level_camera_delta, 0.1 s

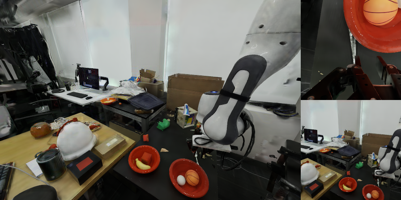R 253 465 414, 1 100 3, -97 1 25, 31. Camera 563, 0 36 93, 100 -1 0

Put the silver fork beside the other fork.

R513496516498494501500
